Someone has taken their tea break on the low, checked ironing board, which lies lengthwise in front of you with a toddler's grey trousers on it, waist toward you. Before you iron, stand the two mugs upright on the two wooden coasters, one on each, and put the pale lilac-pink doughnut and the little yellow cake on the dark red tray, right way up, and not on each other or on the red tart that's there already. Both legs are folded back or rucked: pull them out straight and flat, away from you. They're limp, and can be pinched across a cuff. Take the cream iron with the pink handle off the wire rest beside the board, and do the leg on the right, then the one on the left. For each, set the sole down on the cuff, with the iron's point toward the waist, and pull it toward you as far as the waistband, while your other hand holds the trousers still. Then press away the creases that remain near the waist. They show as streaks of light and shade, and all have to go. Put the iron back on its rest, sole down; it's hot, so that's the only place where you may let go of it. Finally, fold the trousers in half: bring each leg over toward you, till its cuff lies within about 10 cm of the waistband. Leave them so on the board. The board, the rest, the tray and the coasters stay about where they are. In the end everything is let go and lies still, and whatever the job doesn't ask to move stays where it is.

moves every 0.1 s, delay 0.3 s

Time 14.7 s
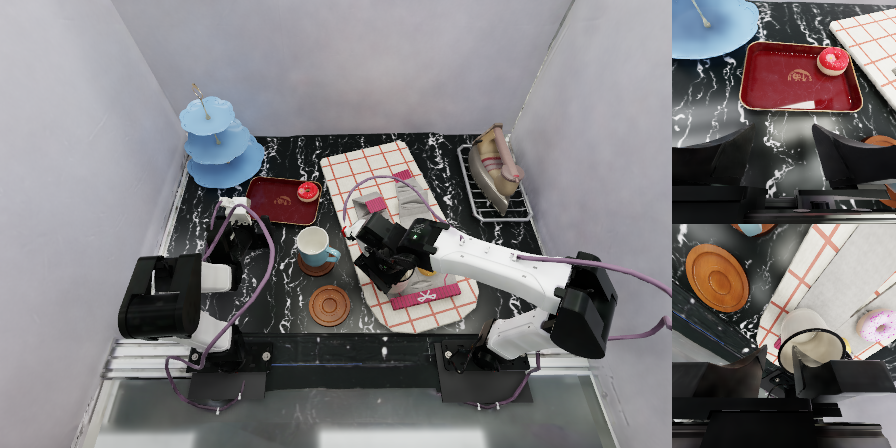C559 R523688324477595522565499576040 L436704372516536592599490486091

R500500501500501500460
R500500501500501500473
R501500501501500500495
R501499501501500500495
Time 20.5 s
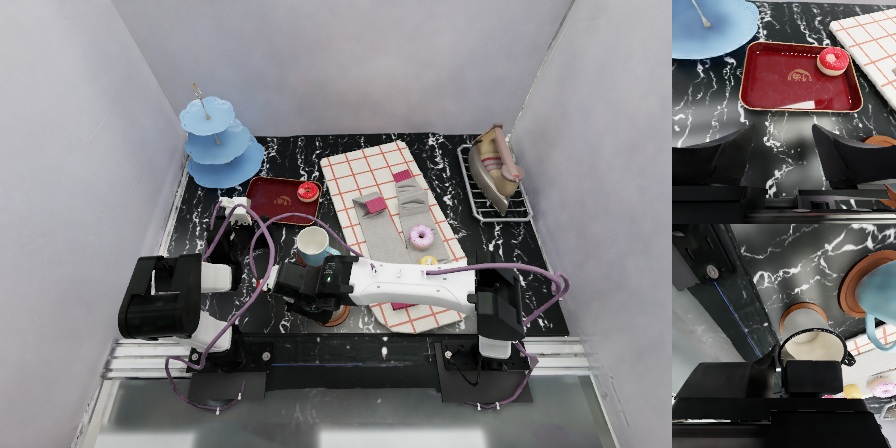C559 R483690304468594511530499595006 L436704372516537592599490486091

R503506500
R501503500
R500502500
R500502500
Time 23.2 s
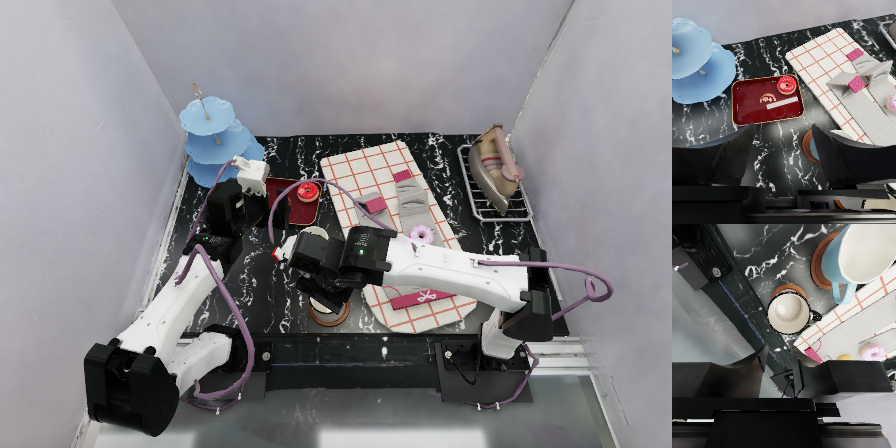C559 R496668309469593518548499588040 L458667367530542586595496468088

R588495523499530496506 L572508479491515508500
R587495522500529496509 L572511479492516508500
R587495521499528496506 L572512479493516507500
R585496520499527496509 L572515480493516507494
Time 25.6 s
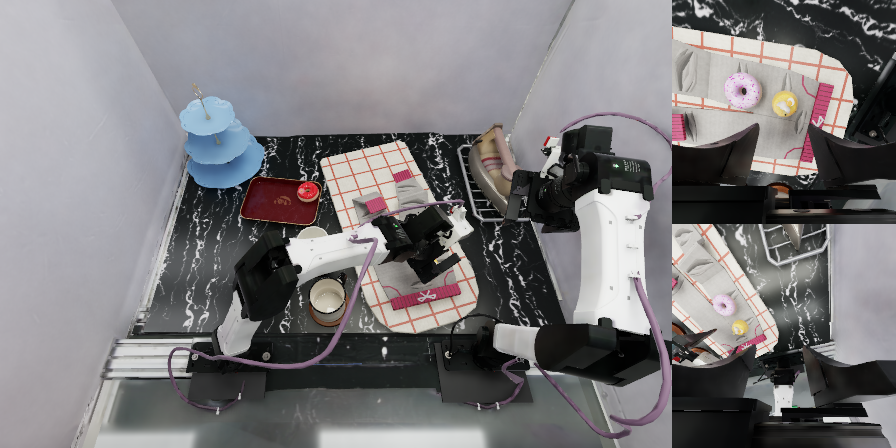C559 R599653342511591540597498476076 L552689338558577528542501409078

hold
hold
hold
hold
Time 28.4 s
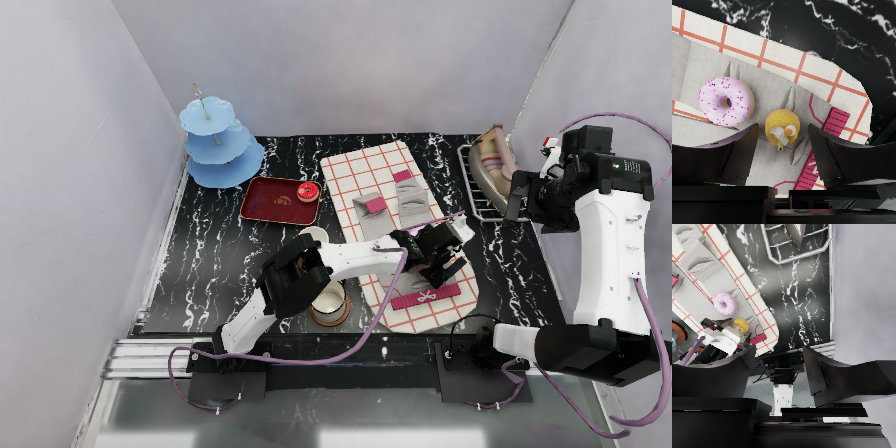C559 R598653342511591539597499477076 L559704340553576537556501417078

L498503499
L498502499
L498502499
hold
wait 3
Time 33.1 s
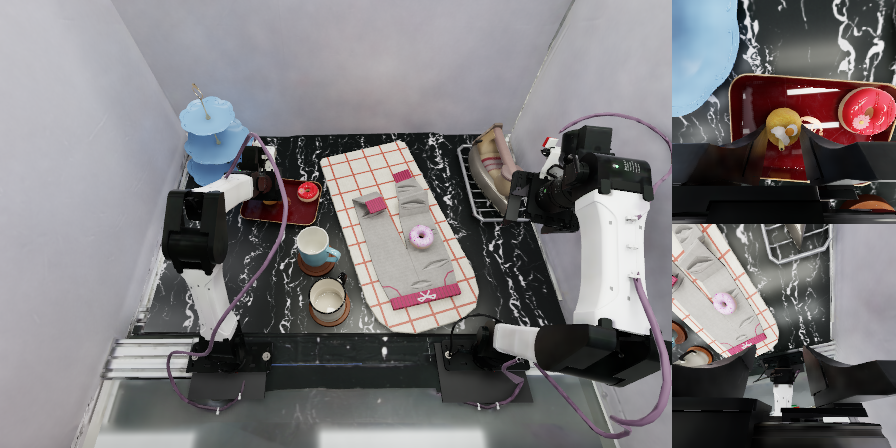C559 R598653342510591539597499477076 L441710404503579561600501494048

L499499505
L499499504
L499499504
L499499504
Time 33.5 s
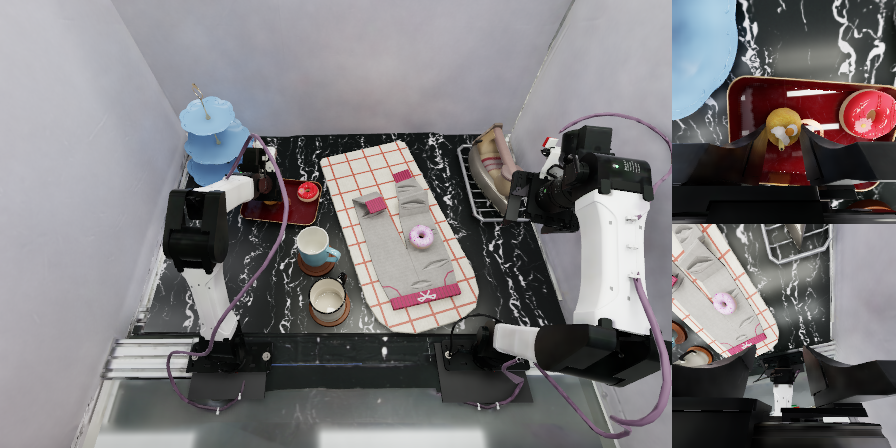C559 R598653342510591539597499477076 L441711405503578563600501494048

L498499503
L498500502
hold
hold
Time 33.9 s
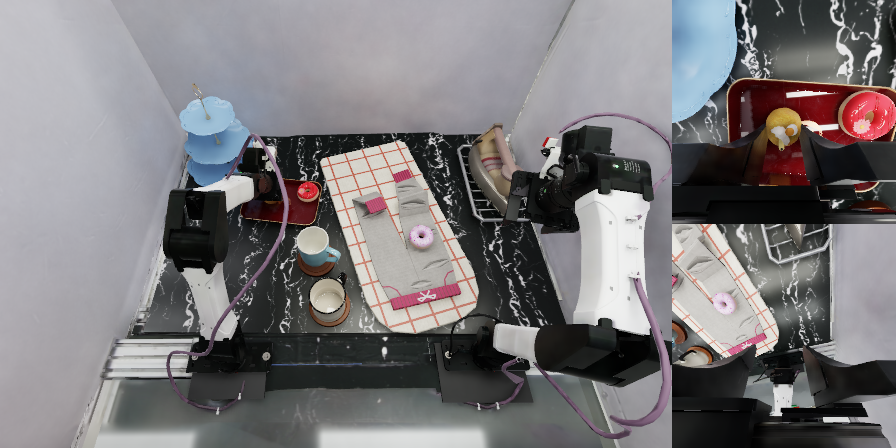C559 R598653342510591539597499477076 L441711405504577564600500493048

hold
hold
L500499499500500501517
L500499499500500501517
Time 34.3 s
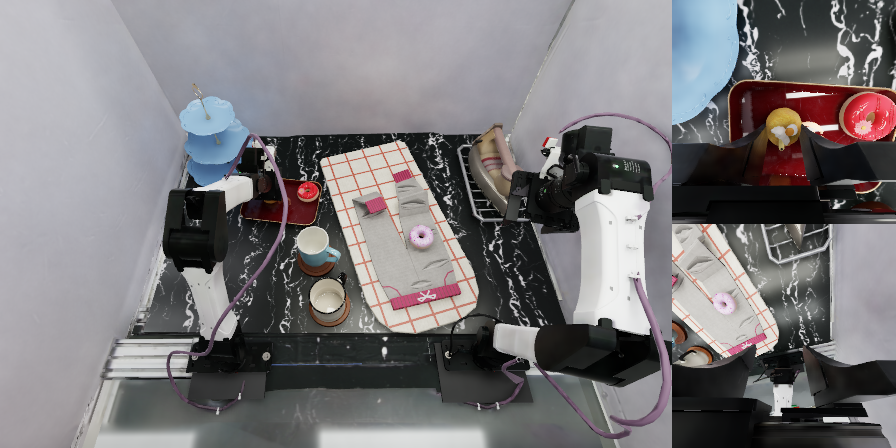C559 R598653342510591539597499477076 L441711406505577564600500493048

L500499499500500501514
hold
L500488493497500501500
L499477487495500501500
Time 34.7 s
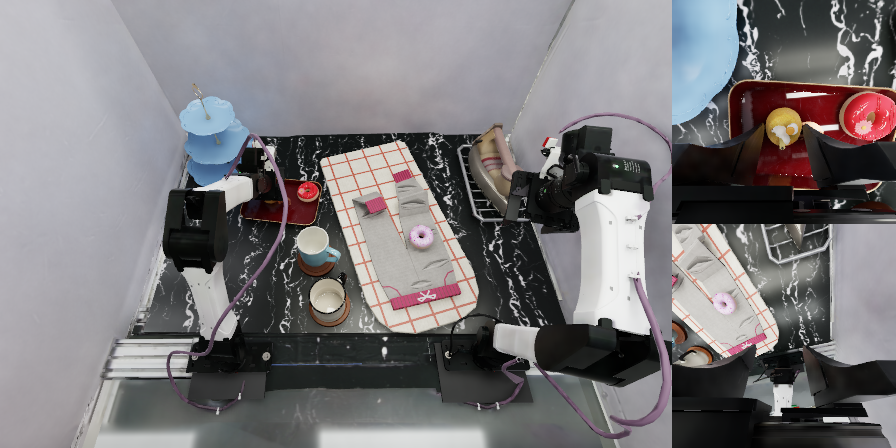C559 R598653342510591539597499477076 L441711406505577564600500492063

L503452482495500501500
L507426481497499500500
L526410482503500500500
L543406482507500500500
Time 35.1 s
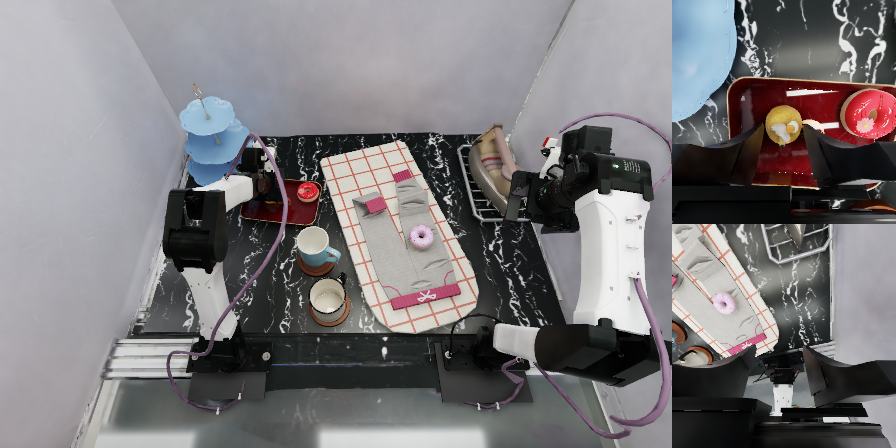C559 R598653342510591539597499477076 L441711404504579561600500492064

L564428474506502499505
L576451467502502499505
L576468464500501499506
L572472464500500500500
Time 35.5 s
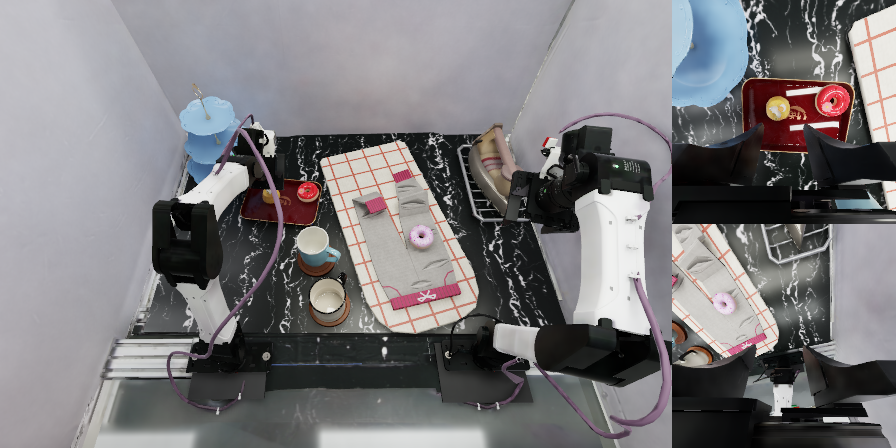C559 R598653342510591539597499477076 L447689401506577564599501490064

L571471467503499499500
L572468469505499499500
L573472470506499498505
L573478471506499498505
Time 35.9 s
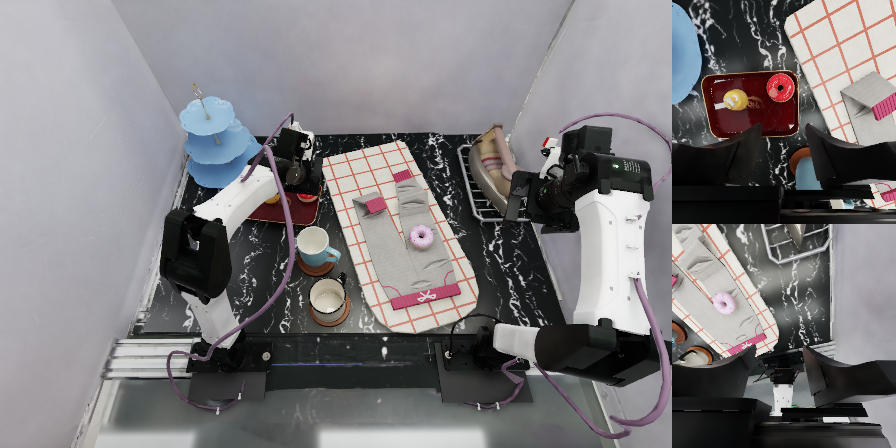C559 R598653342510591539597499477076 L473683391511578562598501480070

L573489471505499499507
L572502472503499500500
L571511472502499501505
L570513471502499501500
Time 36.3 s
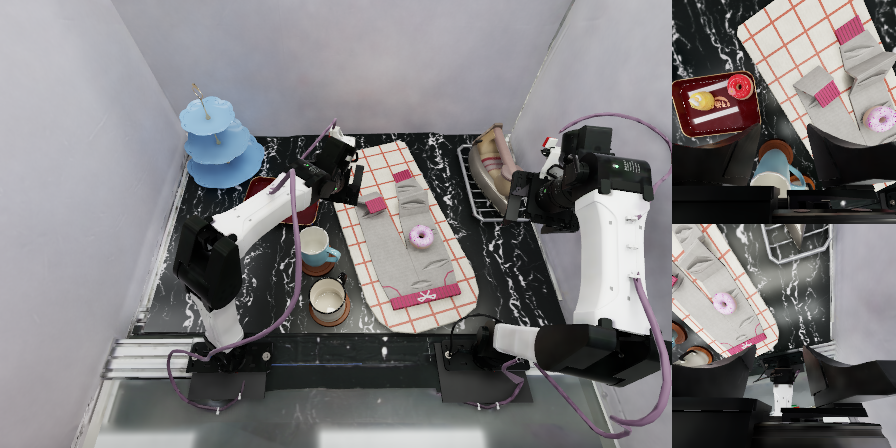C559 R598653342510591539597499477076 L499676380518574565596500473075

L570512472502499501500
L570511472503500500500
L565512474503500500500
L559514475503500501500
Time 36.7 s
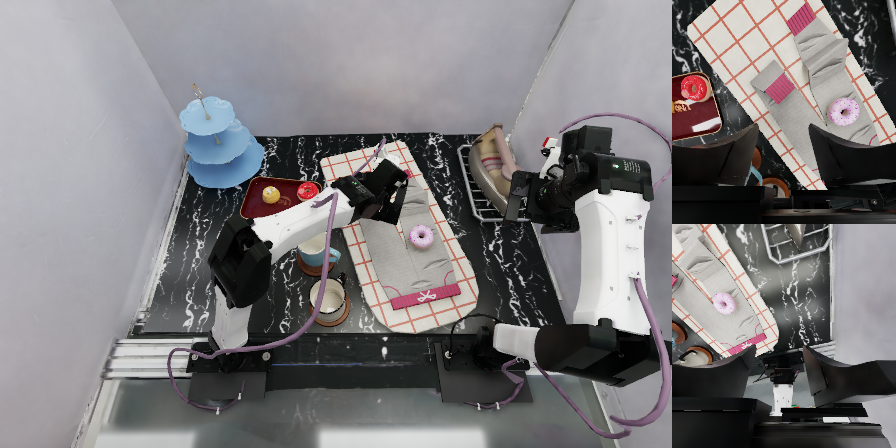C559 R598653342510591539597499477076 L524681370522573565594501466080

L545510481502499501505
L535505486503498500505
L516499492502497501500
L505494497502496501500
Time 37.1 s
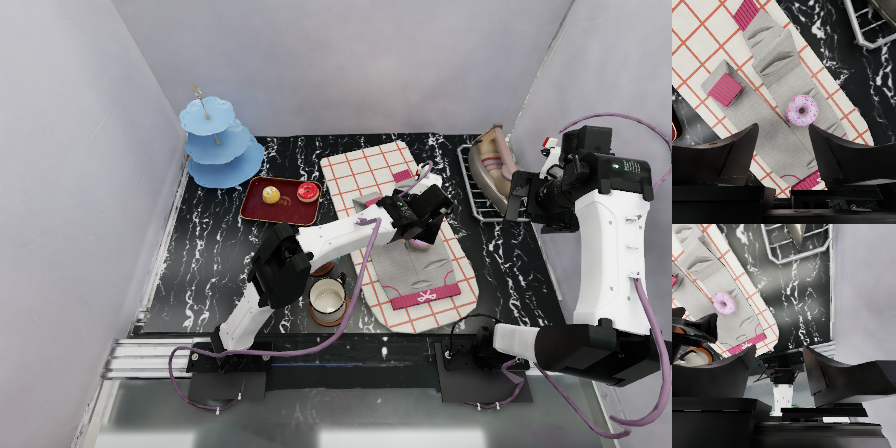C559 R598653342510591539597499477076 L547688361527572564592501460081

L498492500502495501500
L496493500502496501500
L496495500502496501500
L496496500502496501500
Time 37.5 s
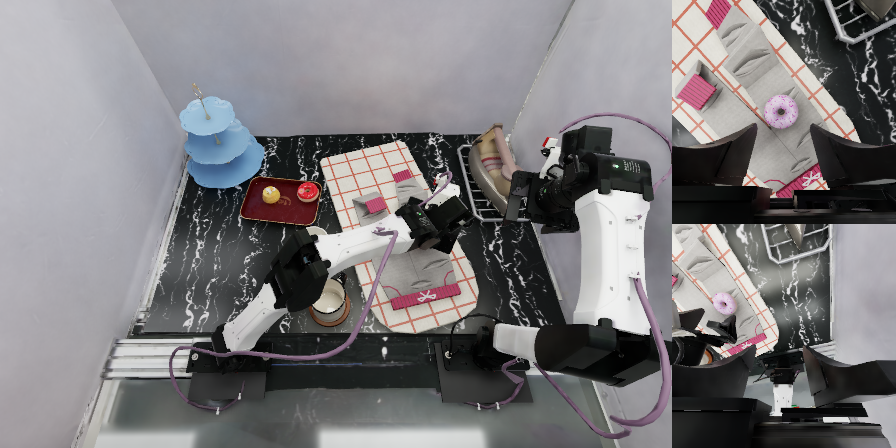C559 R598653342510591539597499477076 L554690358529572564591501458085

L496496500502496501500
L497496500501497501500
L499496500
L501497499
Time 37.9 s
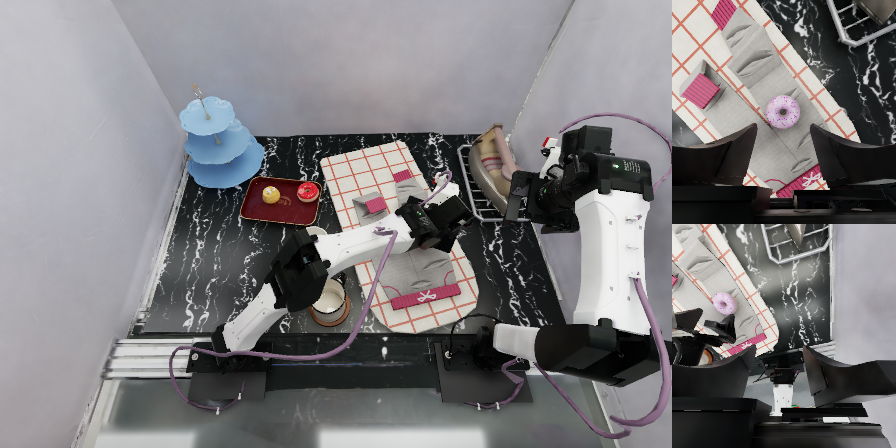C559 R598653342510591539597499477076 L553689358527571565592502460085

L501501499
L501503498
L501504498
L502503498
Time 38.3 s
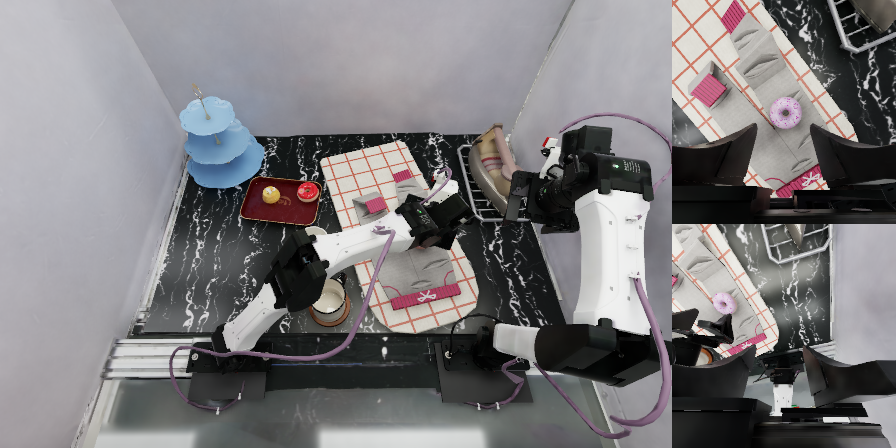C559 R598653342510591539597499477076 L553687359525570567593502463085

L501502499
hold
hold
hold
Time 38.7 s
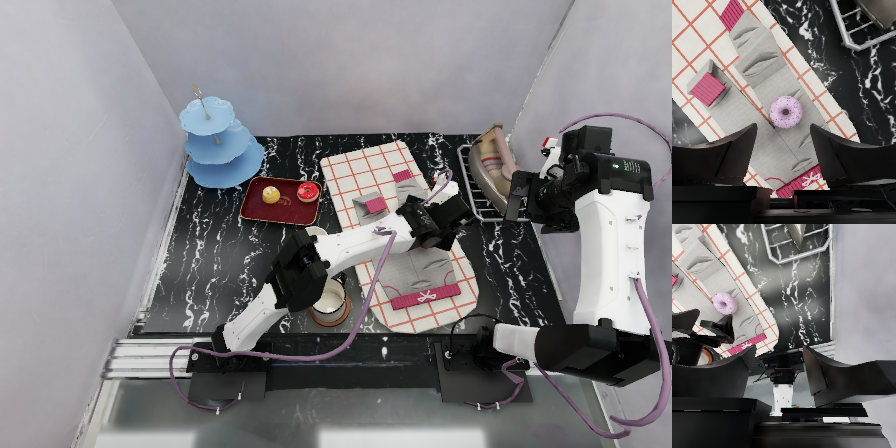C559 R598653342510591539597499477076 L553688359525571566593503463085

L505510505501501498500
L509521509502501496500
L509534512501501497500
L506545512
L504542510499502501500
L501535509499502502500
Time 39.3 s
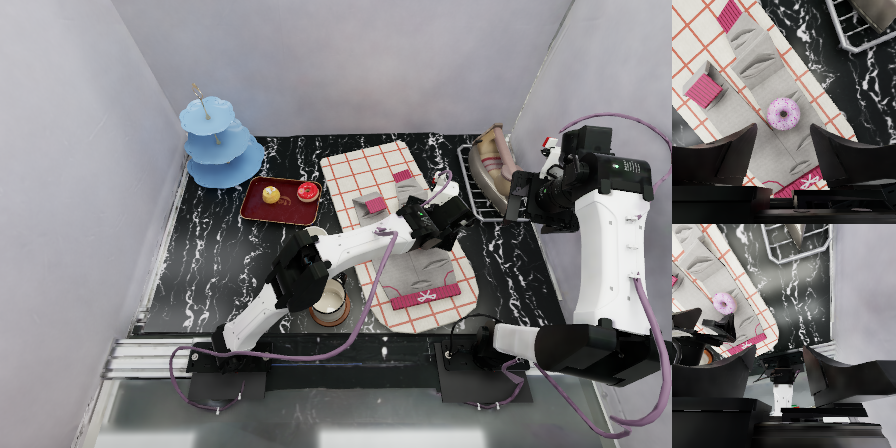C559 R598653342510591539597499477076 L554690359526569567593501462085

L500519509
L500509508
L498504507
L497504507
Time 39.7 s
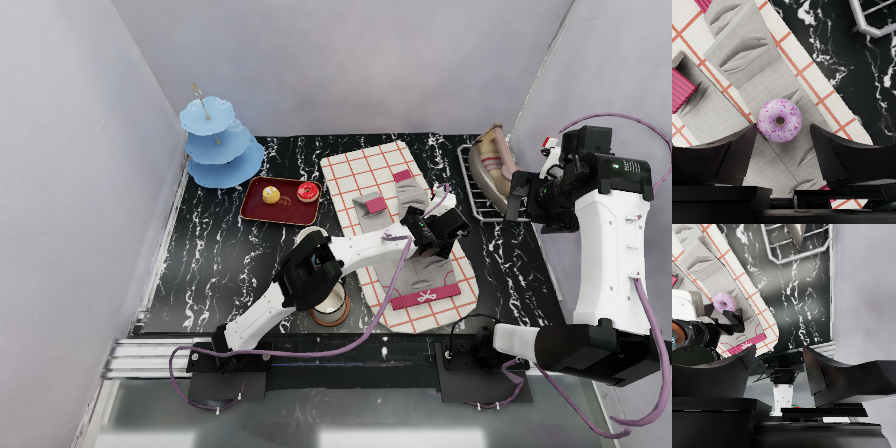C559 R598653342510591539597499477076 L555702360525571566592503462085

L497504506
L496505506
L496505505
L497504503
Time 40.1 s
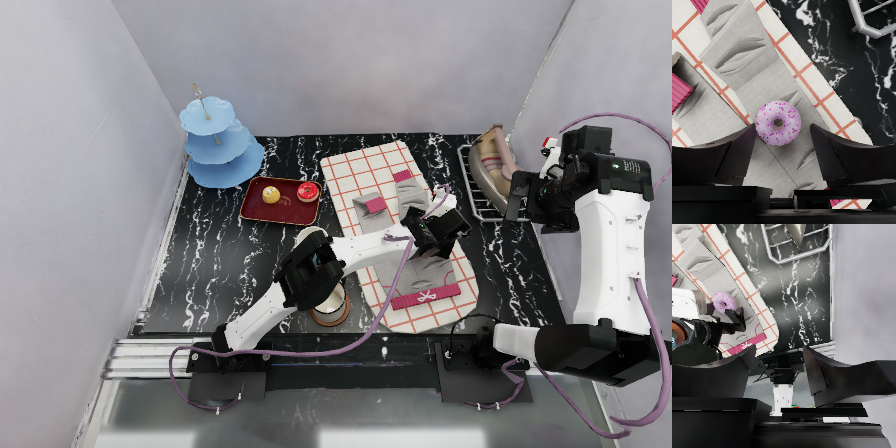C559 R598653342510591539597499477076 L556702360526570567592503462085

hold
L502499498
L502499498
L501499498
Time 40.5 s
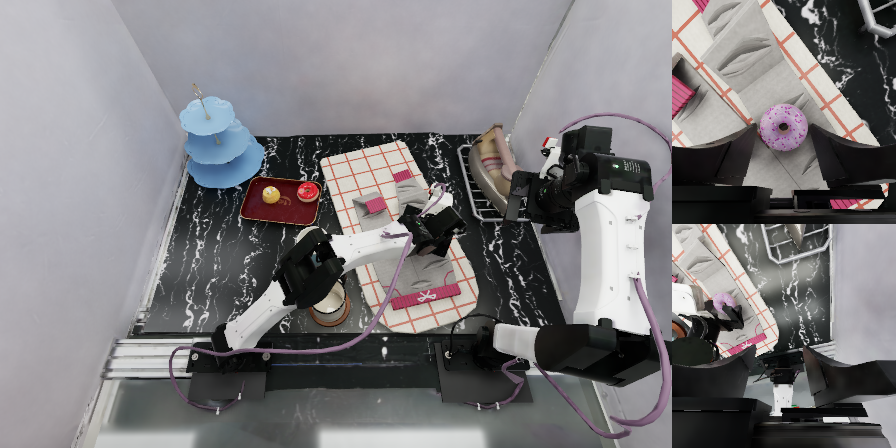C559 R598653342510591539597499477076 L555704362525571566592503461085

L501498498
L501499498
L501499498
L501499499
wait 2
L500498499500499500468
L500498500500499500468
L500499500500499500476
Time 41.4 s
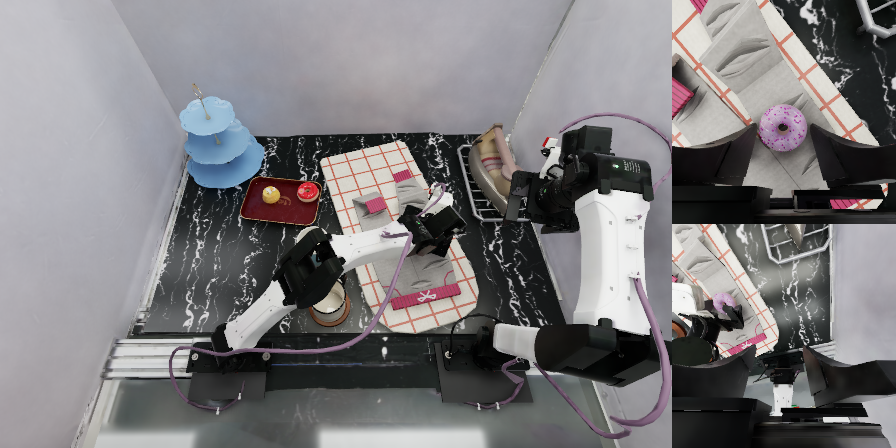C559 R598653342510591539597499477076 L555704362526571566592503461085

L499499501500499500491
L500498500500499499491
L500498500500499500491
L496487497499499502490
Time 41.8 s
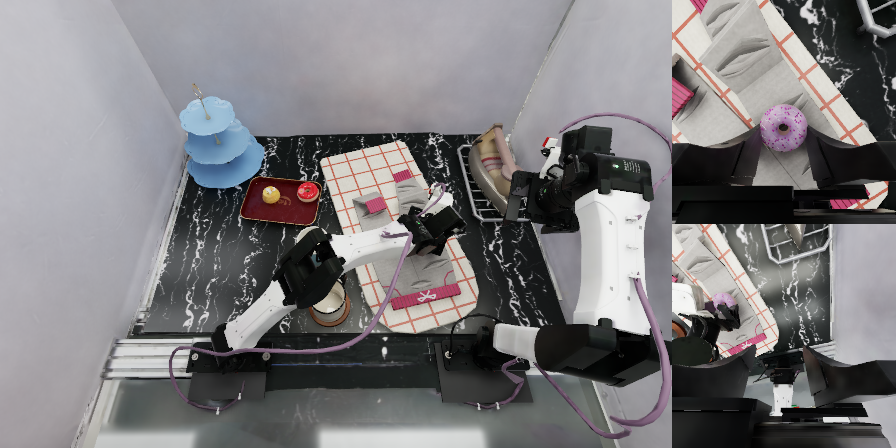C559 R598653342510591539597499477076 L555704362526571566592503461063

L491476494498499504490
L488453494499499502490
L485434495
L472424499501499498490
L461413505503499495490
L445419511504499493490
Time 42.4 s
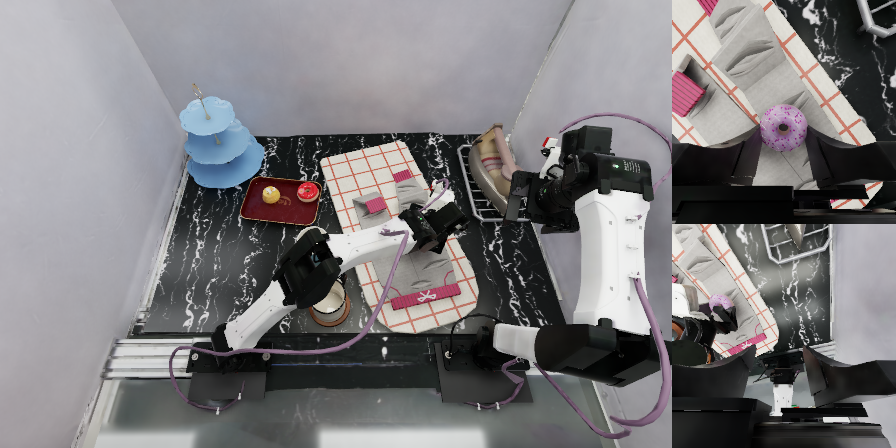C559 R598653342510591539597499477076 L553700361523573564592505461063

L432433521504499494490
L423460526502499497490
L426477528502500498490
L429491526502501498490
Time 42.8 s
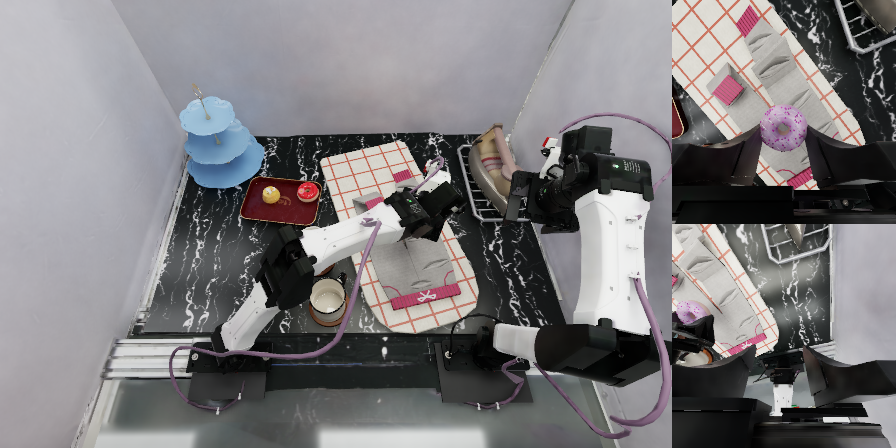C559 R598653342510591539597499477076 L543679362524571566593503463063

L432494524503502497490
L434495525504503495490
L435495527506503494490
L437500528507503494490
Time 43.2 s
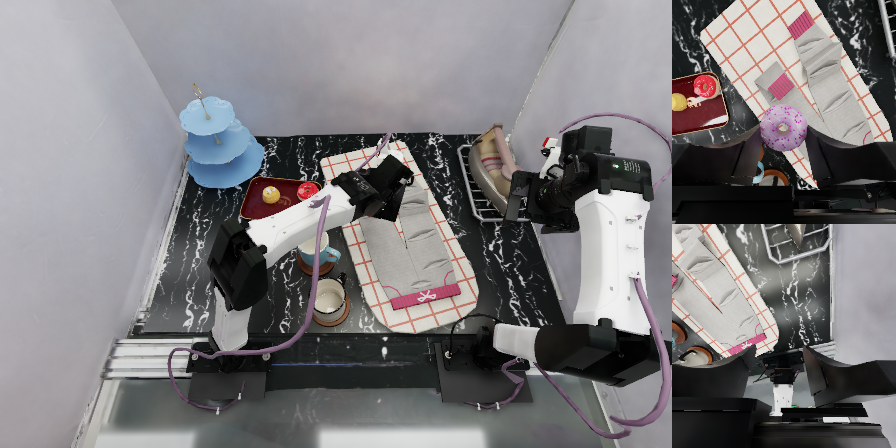C559 R598653342510591539597499477076 L517675370519573566595504468063

L439506527507503495490
L441513526507503496490
L443517526507504496490
L442519527508503497490
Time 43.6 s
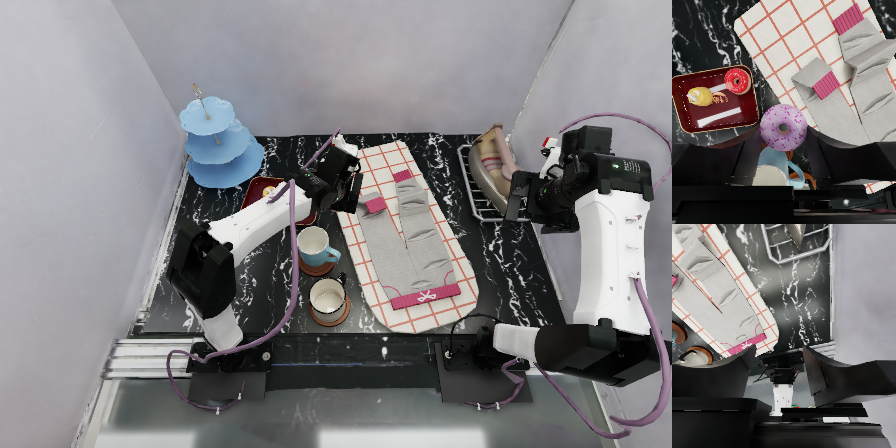C559 R598653342510591539597499477076 L493679378517573566596503473063

L441518528509503497490
L449519528510502497490
L457523527510502497490
L477528521508503497490
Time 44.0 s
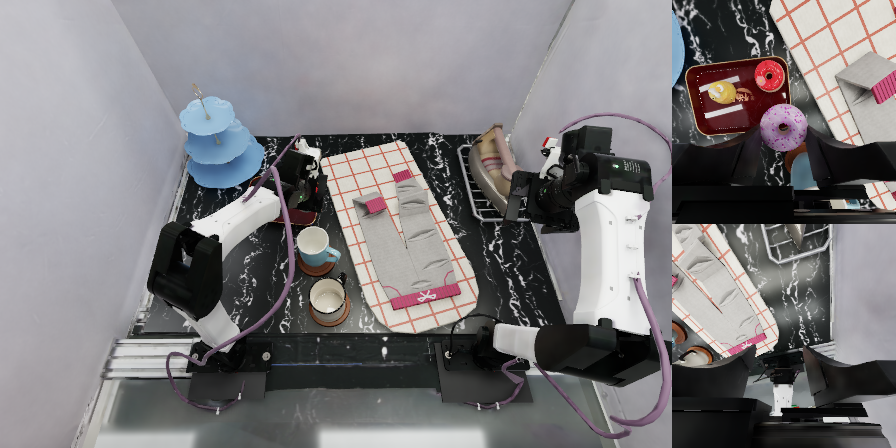C559 R598653342510591539597499477076 L471689384514574565597502477062

L491537515506504498490
L501538509503505499490
L504532506503505499490
L503521506503504498490
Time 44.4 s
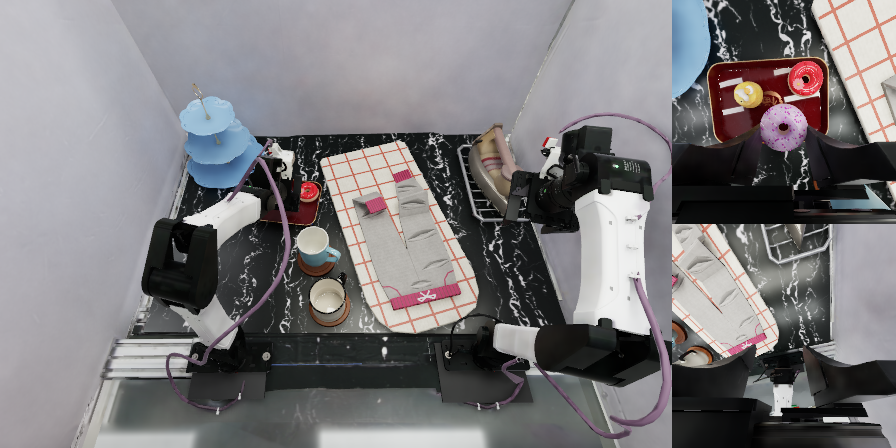C559 R598653342510591539597499477076 L457698390512572569598502482062

L503514505504504498490
L503508504503504498490
L502505503503503499490
L501503502502503499490
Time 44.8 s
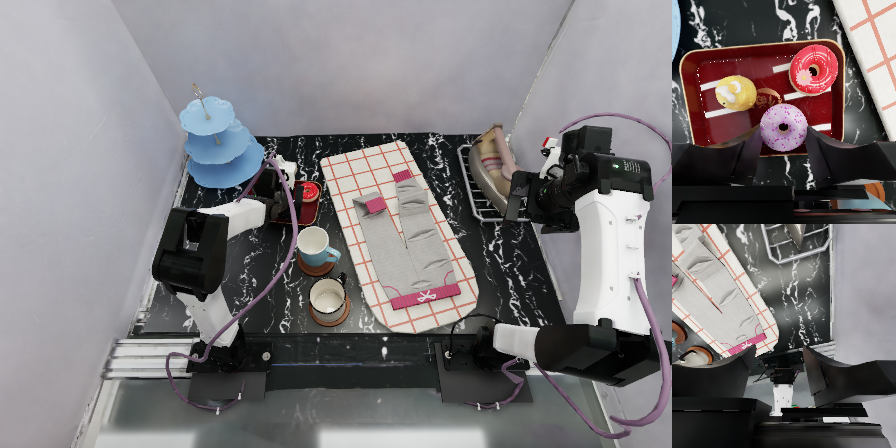C559 R598653342510591539597499477076 L457708390513573567598501480062

L501503502502503499490
L501503502502503499490
L501503501502503499490
L500503501502502499490
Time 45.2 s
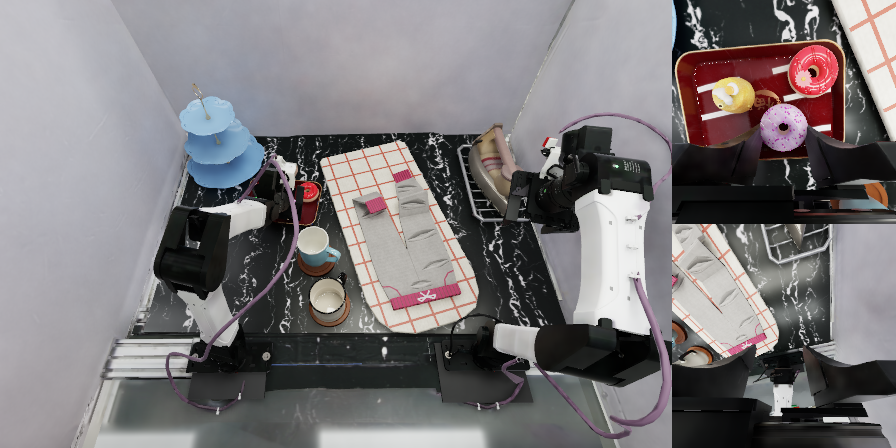C559 R598653342510591539597499477076 L457709390513572568598501480062

L499503500
hold
hold
hold
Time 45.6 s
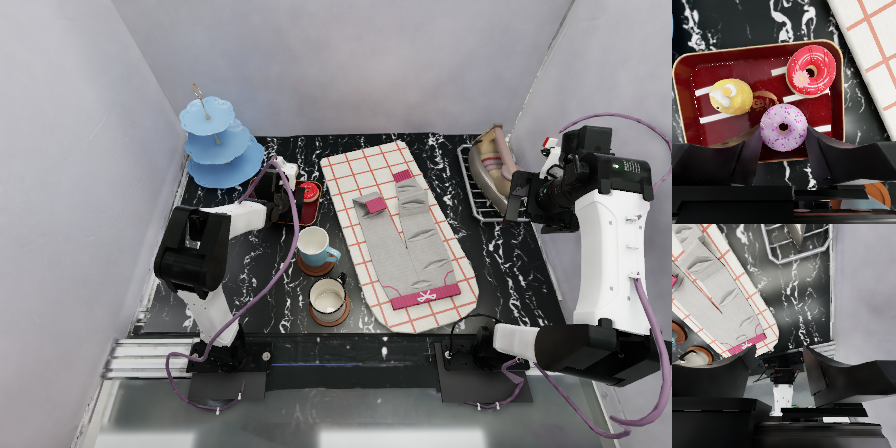C559 R598653342510591539597499477076 L457710390515571569597501478062

hold
hold
L500501499499500500514
L500500499499500500514
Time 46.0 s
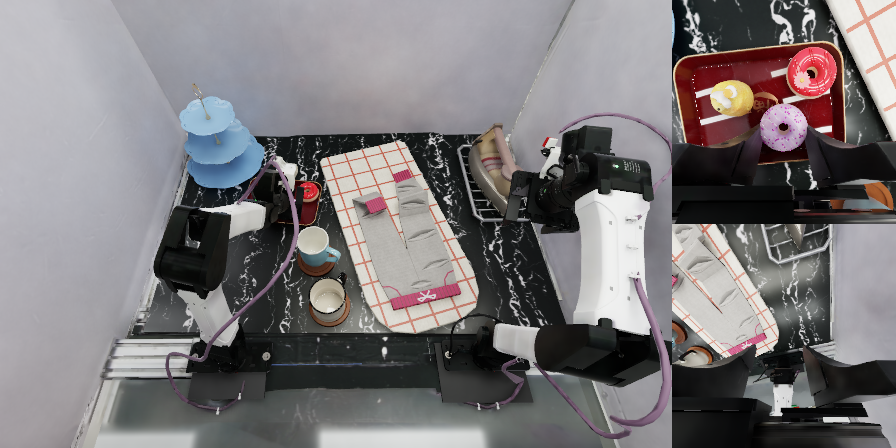C559 R598653342510591539597499477076 L457710391516570569597500477062

L500500499499500500512
hold
L499490493496500501500
L497479487493500502500
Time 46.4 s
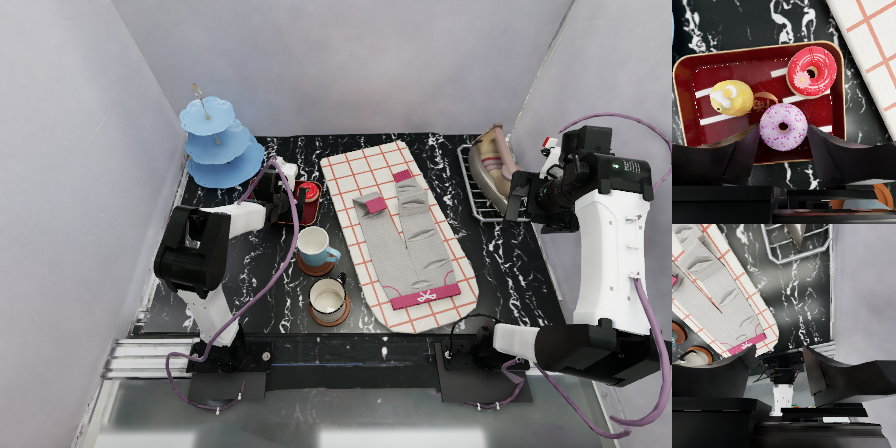C559 R598653342510591539597499477076 L457710391516570569597500477075

L498453484494501502500
L499424486497502502500
L508401486505507504500
L516394483509513507500
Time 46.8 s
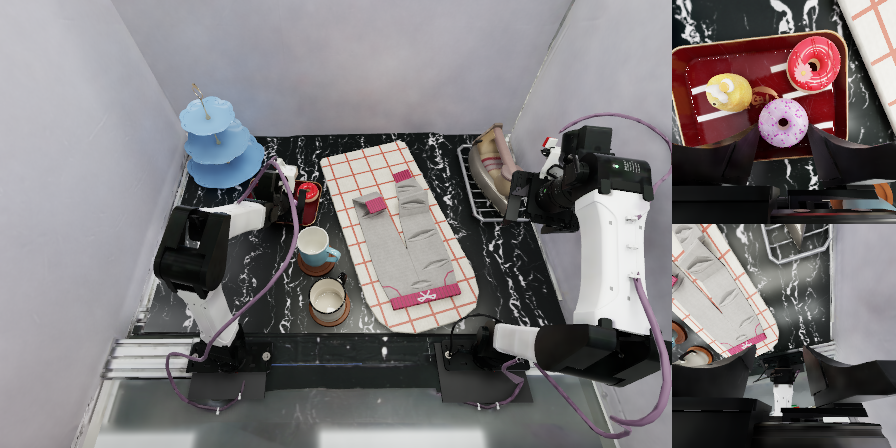C559 R598653342510591539597499477076 L457710388515574565597500477075

R493503516503499500500 L531409469512522513488
R486506531506497500500 L543426458513529518489
R473512552508493500500 L552449448513534523483
R465520567509491500500 L553460445515536525491
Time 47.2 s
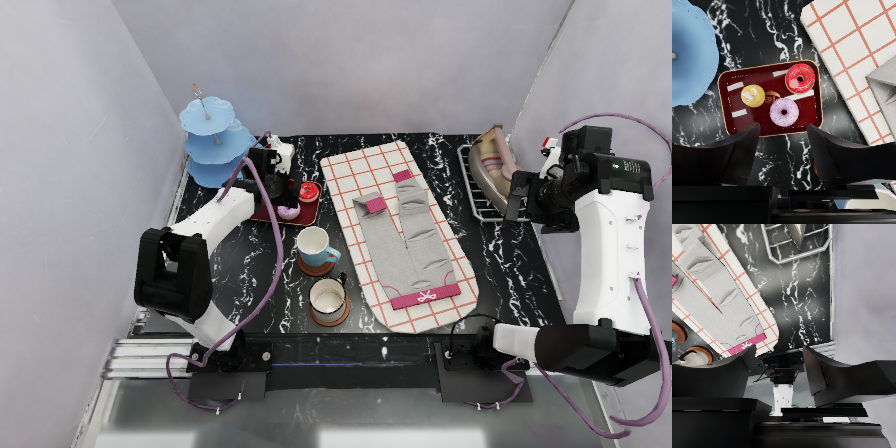C559 R598653342510591539597499477076 L458684387517570569596504472074

R460525575509489500500 L551472446517536525484
R458526578510489500500 L549483446517536525490
R458524578511489500500 L548494447517535526485
R457522578511489500500 L549497449519535525491
